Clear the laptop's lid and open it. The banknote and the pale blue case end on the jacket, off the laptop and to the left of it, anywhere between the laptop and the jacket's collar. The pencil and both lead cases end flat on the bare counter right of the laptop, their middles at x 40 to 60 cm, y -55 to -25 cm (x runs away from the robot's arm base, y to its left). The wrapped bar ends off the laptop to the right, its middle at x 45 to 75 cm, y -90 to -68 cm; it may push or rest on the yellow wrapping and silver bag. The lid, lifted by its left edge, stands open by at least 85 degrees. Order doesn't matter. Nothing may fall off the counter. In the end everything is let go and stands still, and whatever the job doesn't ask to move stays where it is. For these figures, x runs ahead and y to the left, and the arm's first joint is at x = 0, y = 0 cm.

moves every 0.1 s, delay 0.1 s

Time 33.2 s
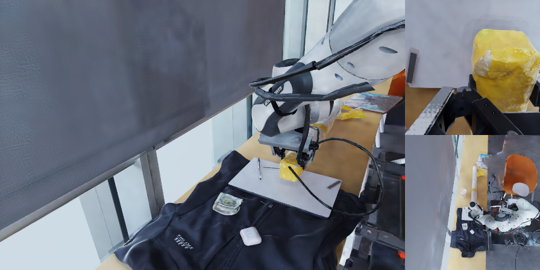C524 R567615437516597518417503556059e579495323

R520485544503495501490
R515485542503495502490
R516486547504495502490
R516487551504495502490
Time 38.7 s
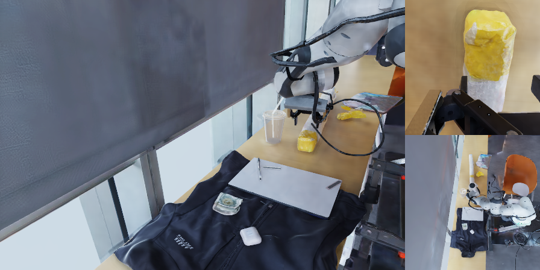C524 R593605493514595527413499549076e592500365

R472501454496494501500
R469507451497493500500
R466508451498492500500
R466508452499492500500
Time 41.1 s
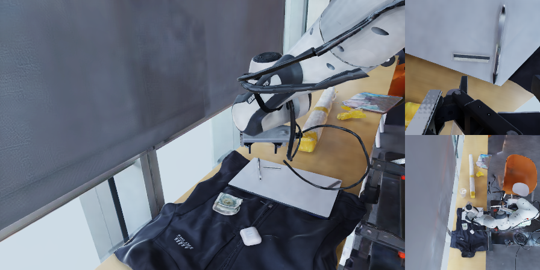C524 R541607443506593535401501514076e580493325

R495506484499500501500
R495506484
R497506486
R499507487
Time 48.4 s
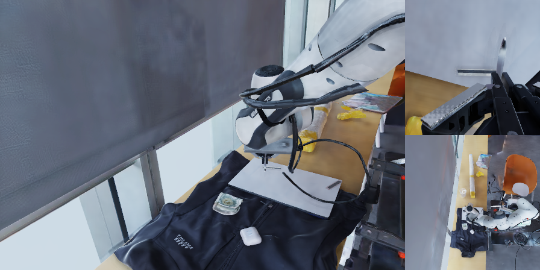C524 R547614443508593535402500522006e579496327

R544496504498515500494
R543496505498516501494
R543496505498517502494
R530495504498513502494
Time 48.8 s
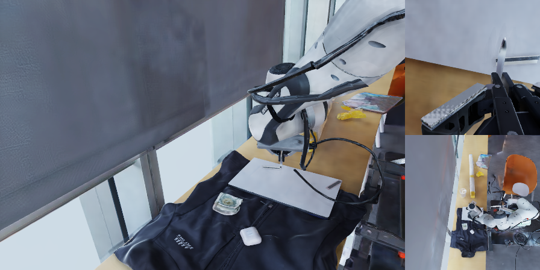C524 R562614445514593533406502535006e580495327

R530496504498513502494
R532496505498514502494
R538496507498516503494
R529496506498513503494
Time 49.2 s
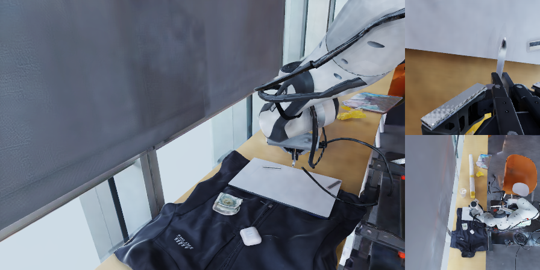C524 R573614447518593532412502547006e580494328

R530496507498513503494
R531496507499514503494
R536495508499516503494
R527496506499512502494
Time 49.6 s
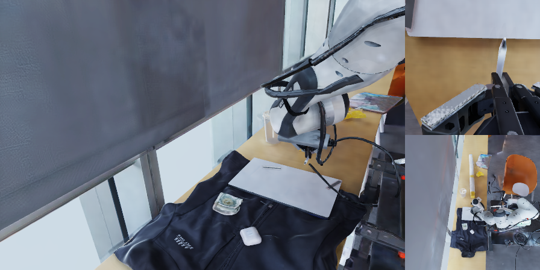C524 R585614449522593529418501557006e580494331

R528497507498513502494
R530498508499514503494
R534498509499515503494
R531505510499514503494
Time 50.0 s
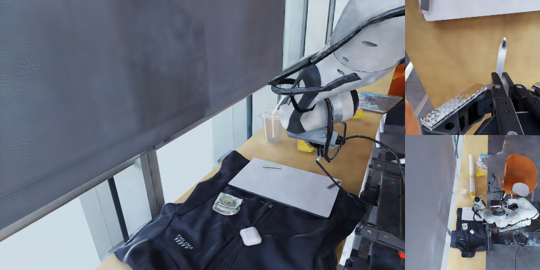C524 R596614451525593526425501566006e580494334

R525510510499512503494
R513510509499508502494
R504515507499505502494
R498518507500503501494
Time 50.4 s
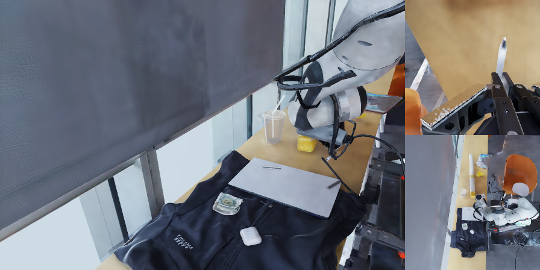C524 R604616452526594523431501573006e581494338

R495520507
R494520510
R495518513
R496517515
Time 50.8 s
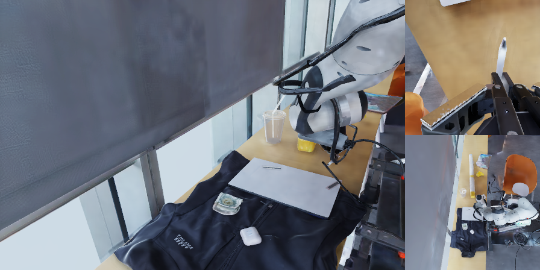C524 R605620450526594521432503573006e581496339

R496516516502502501494
R496515516502502501494
R495514515502502501494
R494511515502501501494
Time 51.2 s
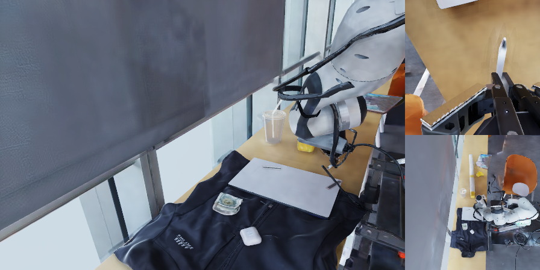C524 R605623450527594521432503574006e581498340

R494509514503501501494
R494507514503501501494
R494506513
R494505513
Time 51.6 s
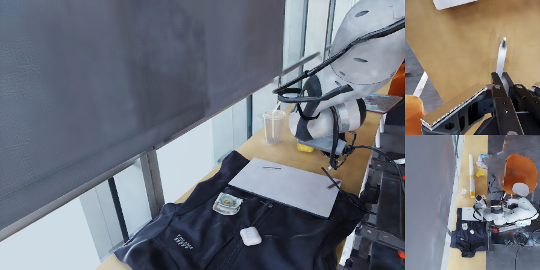C524 R605624451527594521432503574006e581499340

R494505513
R495505512
R497504509
R499502505
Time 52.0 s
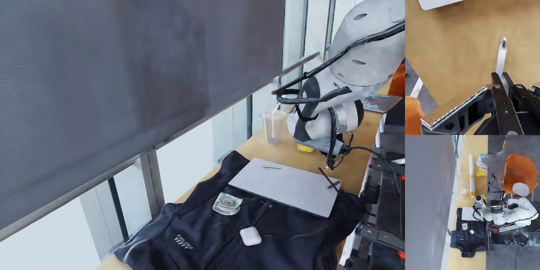C524 R604625454526594523433500574006e581500341

hold
hold
R499499498
R500498498
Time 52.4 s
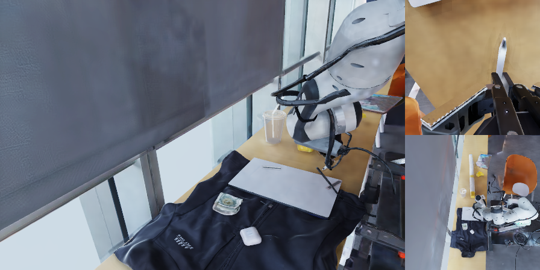C524 R604626454526594523433500574006e582501342

R500498498
R500498498
R500498498
R500498498
R500498498
R500498498
R501498498499500500533
R501497498499500500533
R501496498499500500531
R501494498499500500522
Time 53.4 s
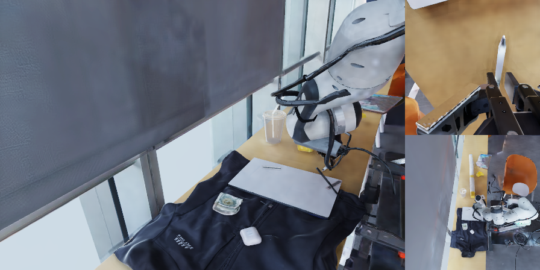C524 R603626454526594523433500574026e581501342

R497475496499501500514
R492456493499502500505
R482453489499507501500
R473457485497512503500
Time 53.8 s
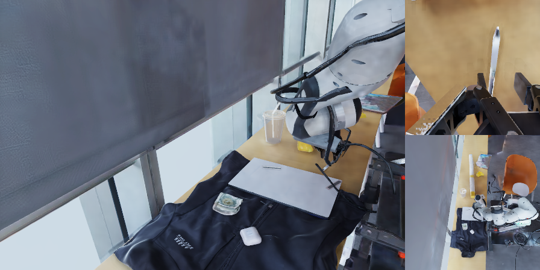C524 R602618456527593525434499575040e581498339

R465472483497518504500
R462484485497522503500
R459493489497524503500
R456499494497525503500
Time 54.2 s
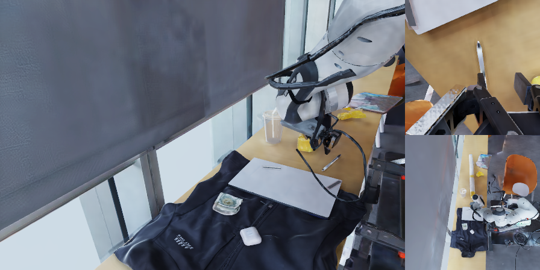C524 R591611450527595518450498586040e580494335

R455501497498526502500
R455502500498526501500
R456504502498526501500
R456505504498526501500
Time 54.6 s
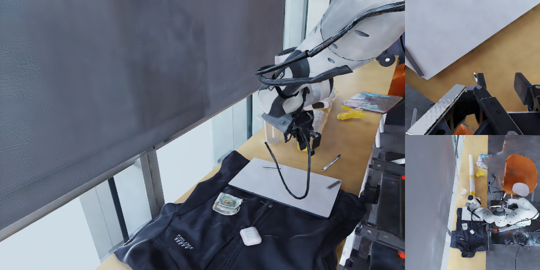C524 R577610447526596509474498597040e581494336

R457506504498526500500
R457506504498525500500
R456507503498525500500
R456508503498524500500
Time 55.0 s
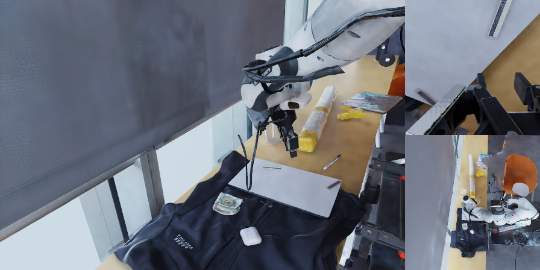C524 R564609446524597501501498600040e581497340

R470508503498517499500
R478512503498512498500
R485515502498509498500
R489522501498507498500e507517522
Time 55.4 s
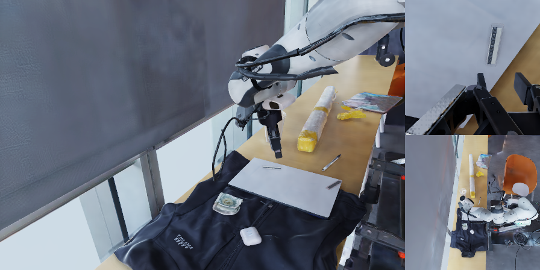C524 R555610446522597497517499598040e582500345

R491527500498505498500e507518521
R494527499497503498500
R495525502
R496522503
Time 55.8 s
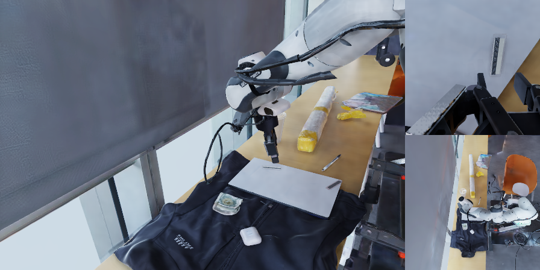C524 R554615445523597495522500598040e583502348

R497521502
R497520501
R497518501
R497518501e505507512
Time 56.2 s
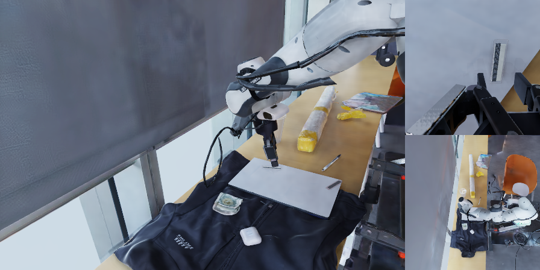C524 R554618446524597495522500597040e584505350

R497519501e506506513
R497516501
R496511500
R495506501
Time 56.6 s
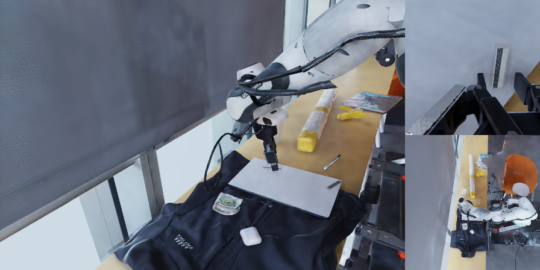C524 R554622446525597495522499598040e585506352

R495505500
R496504500
R499503499
R500502499
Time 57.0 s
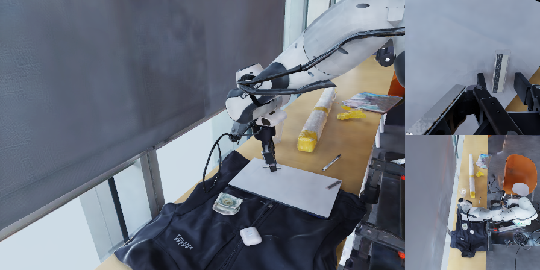C524 R553623446524597495522500598040e585506353

R501502498
R501501498
R502501498
R502500499
R502500499
R502500499
hold
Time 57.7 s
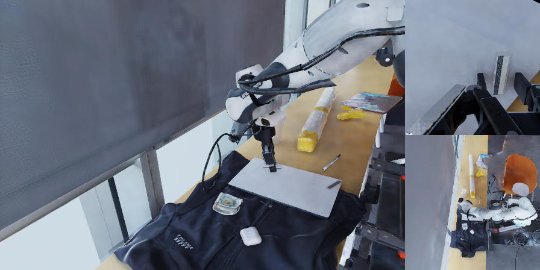C524 R553623446524597494522501598040e585506354

hold
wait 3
R501500501501500500461
R501500501501500500461
R501500501501500500464
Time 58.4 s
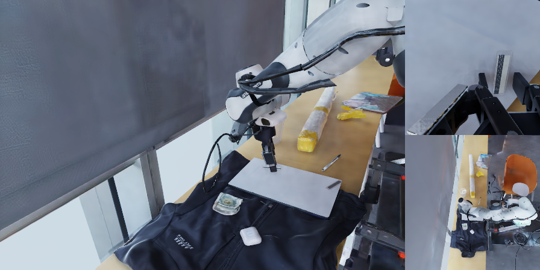C524 R553623446524597494522501598028e585506354

R500501500501500500473
R500501500501500500482
R500501499501500500485
R500501500500500500486
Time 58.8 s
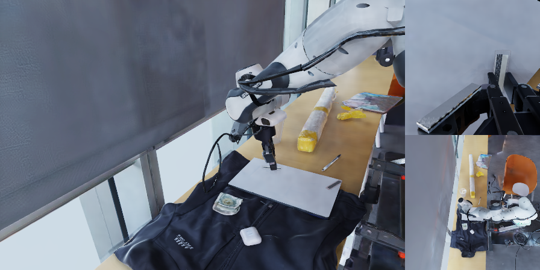C524 R553623446524597494522501598015e585506353

R500501500500500501486
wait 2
R502486500500498501490
R505471501500496501490
R510468504500491501490
R513468504499486502490
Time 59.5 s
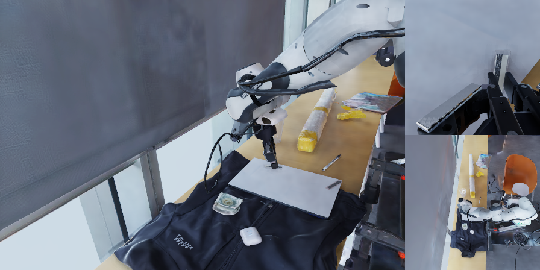C524 R555620448526597496519498598015e585505352

R519476506498480502490
R526483507498476502490
R531489508498473501490
R533491507497472501490
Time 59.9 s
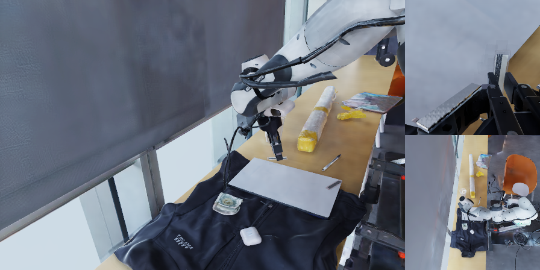C524 R561616452525597502499498600015e584501349

R532492506497471501490
R530492505497470501490
R528492504497470502490
R527492503496470502490
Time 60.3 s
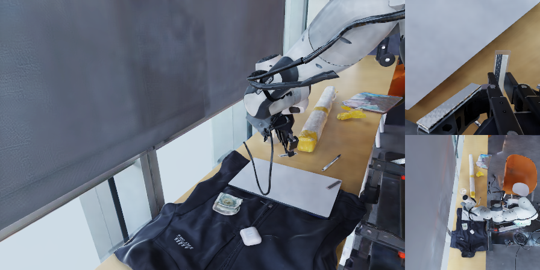C524 R571616458526596510471498596015e583499348

R526492503496471503490
R525493503496471503490
R524494505496471504490
R523496506495471505490
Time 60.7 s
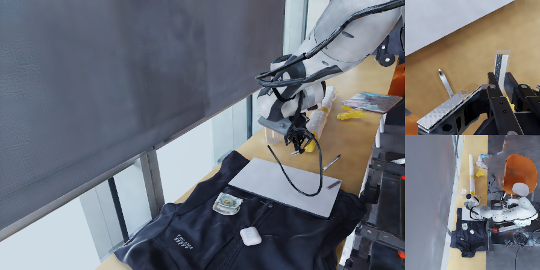C524 R581616462525595517445500584015e584496349

R521501506495473505490
R517506505496476505490
R509504502496483505490
R501507500497489505490
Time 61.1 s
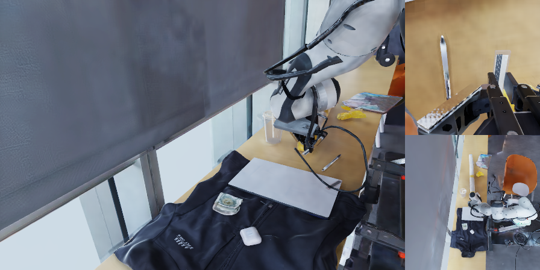C524 R590619465521596519427502569015e586494353

R495508498497493505490
R492509498498495505490
R491509499498496505490
R492508501499496504490
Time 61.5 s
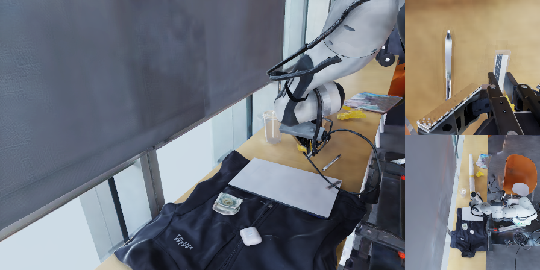C524 R590622464520596519425503566015e586494355

R493508503499496504490
R493508505499497504490
R494509506499497504490
R494508507499497504490
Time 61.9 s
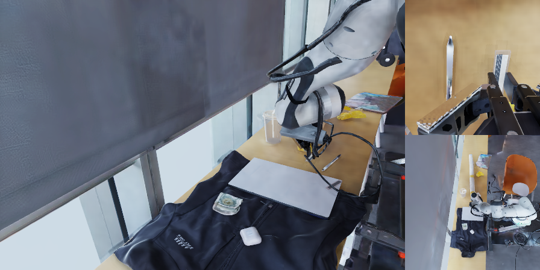C524 R591624463519596519424503565015e587494356

R493506507500497503490
R492504507500497503490
R491503507500497503490
R491502506500498503490
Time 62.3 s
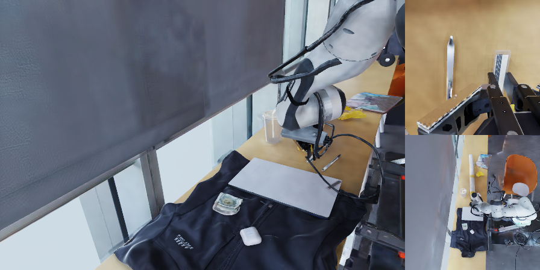C524 R591625464519596519424502564015e587495357

R492502506500498503490
R493501506500498503490
R496501504
R498501502
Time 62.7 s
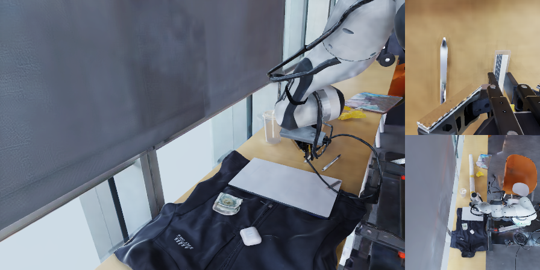C524 R589626465516597519422500563015e588495358

hold
hold
R499499498
R500499498
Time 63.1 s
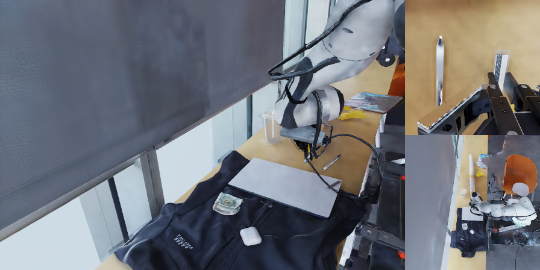C524 R589626465515597519422500563015e588495359

hold
R500498499
R500499499
R500498499
R500498499
R500499499
R500498499500500500520
R500497499500500500520
R500496499500500500520
R501495499499500500511
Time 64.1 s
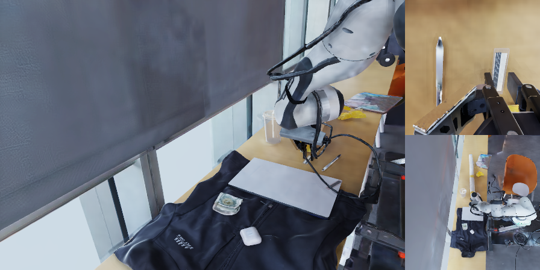C524 R589626465515597519422500563032e588495358

R499475494499501500500
R498456489
R498452476499503499500
R499456462497505499500
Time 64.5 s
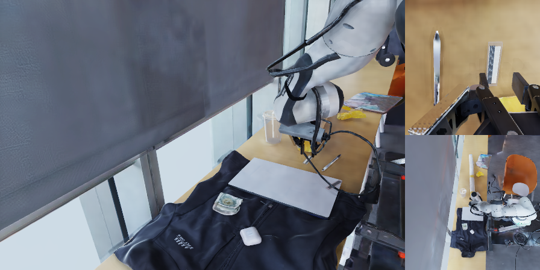C524 R587619466515597521422498562035e587492355

R503471448496508499500
R507484441495510498500
R510492438496512497500
R510495452496510497500
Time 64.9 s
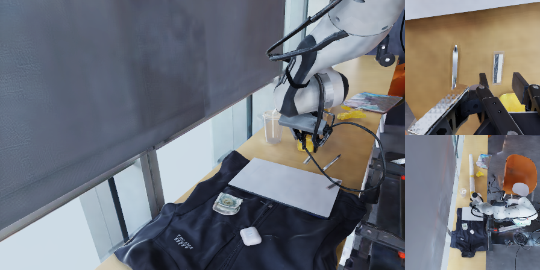C524 R586613453516597518426500567035e585484346

R510494454497510498500
R509494453497510498500
R509493449497512499500
R506492457498510499500
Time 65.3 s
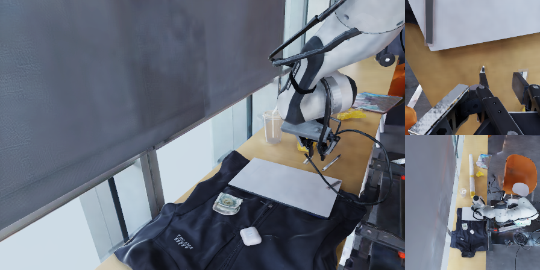C524 R588614441520597516431502572035e584480338

R505492455498510500500
R505492453498511500500
R506493449497512500500
R506492457498510500500
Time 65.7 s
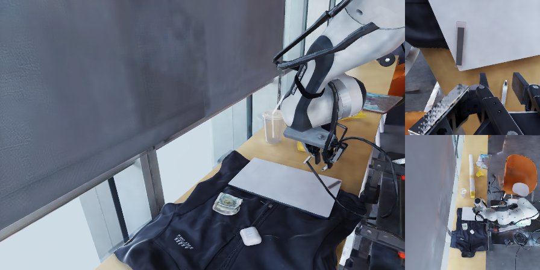C524 R589614429522597513437504577035e584478330

R505496464498509500500e502489477
R505499471498508500500
R505507479498507500500
R504512486498506500500
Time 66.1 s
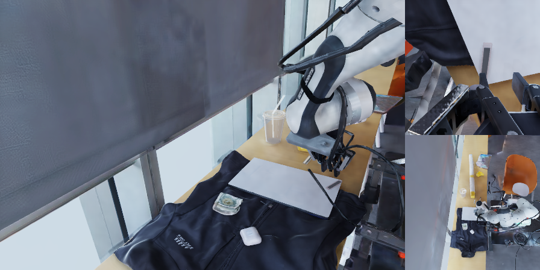C524 R589614420523597511441505580035e584476325

R504514491499505500500
R504515495499504500500
R504515499500504500500
R504515502500503499500
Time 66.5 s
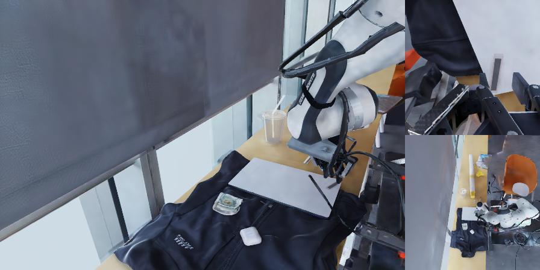C524 R590618416523597509442506582035e583477324

R503514505
R501513507
R500514508
R499514508
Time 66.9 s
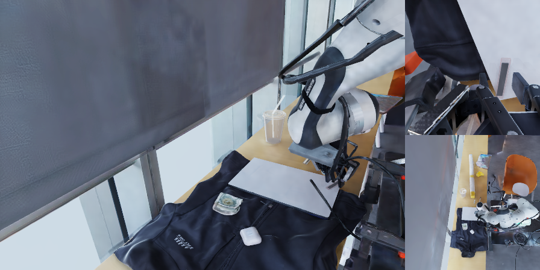C524 R590620416523597508443507582035e583479325

R499512508
R500509508
R500507508
R500505507
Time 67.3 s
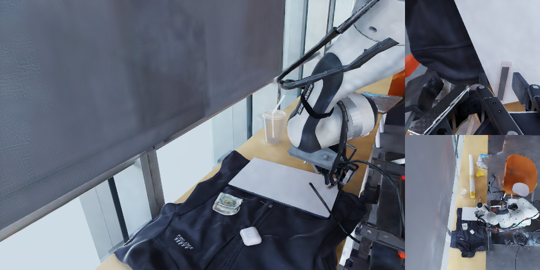C524 R590622416524597508443507582035e582480325

R499505507
R499505507
R500504506
R500503504
R500502502
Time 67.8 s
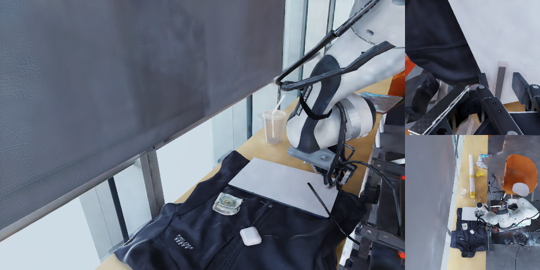C524 R590623418523597509444506583035e582481326

hold
hold
hold
hold
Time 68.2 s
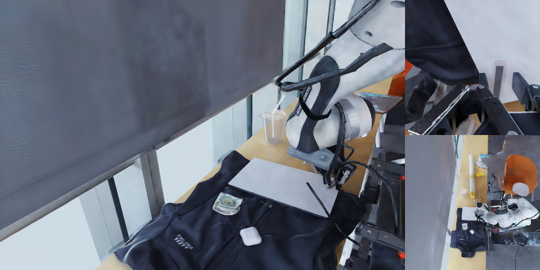C524 R590623418523597509444506583035e582481327

R500500499500500500466
R500499499500500500466
R501499498500500500469
R502500498500500500478
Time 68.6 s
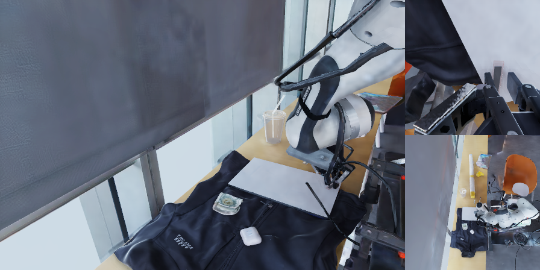C524 R590623418523597510444505583014e582481327

R502500498499500500487
R502500498499500500490
R502500498499500500490
R502500498499500500490
R502500498
R502500498
R502500498
R502500498
R502500498
R502500498
R502500498
R499485502
R495471507499498500490
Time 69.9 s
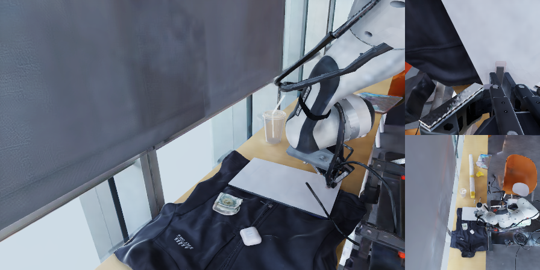C524 R590623418523597509445505583010e582481327

R493467515500496500490
R490466522500492500490
R488473531500488500490
R487480540500484500490
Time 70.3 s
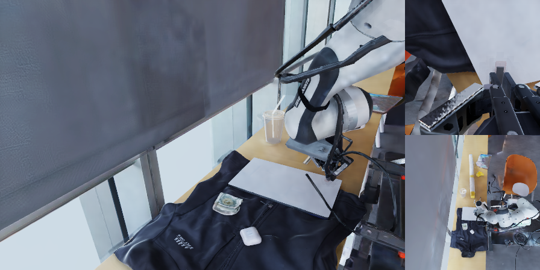C524 R590617423523597510441506581010e583480328

R487486541500485500490
R491489548500485500490
R494491553501485500490
R496494554501485500490
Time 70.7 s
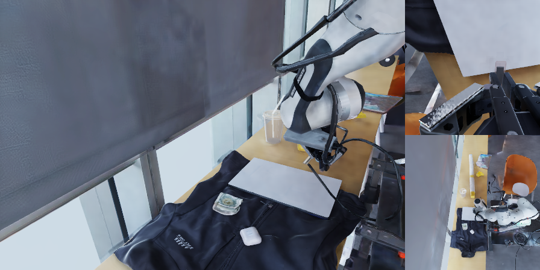C524 R588615433521597512431506572010e583480334

R504497554501487499490
R510500553502490499490
R511501546502493499490
R510507539502495499490
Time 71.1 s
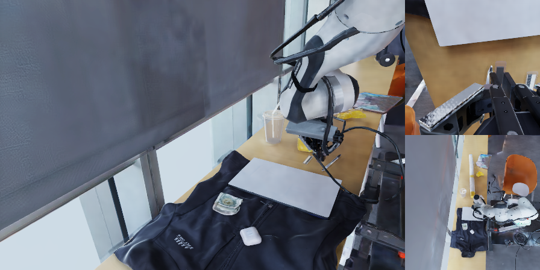C524 R592615446519597513426506567010e585482344

R506511533502496498490
R501510525502496498490
R497512520503496498490
R495511516503496498490
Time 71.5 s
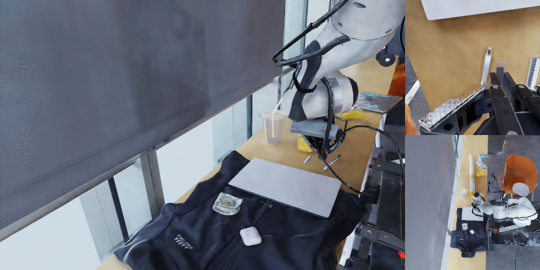C524 R596619452519597512425507566010e586486350

R493511514503496499490
R493509514503497499490
R494507515504497500490
R494505516504497500490
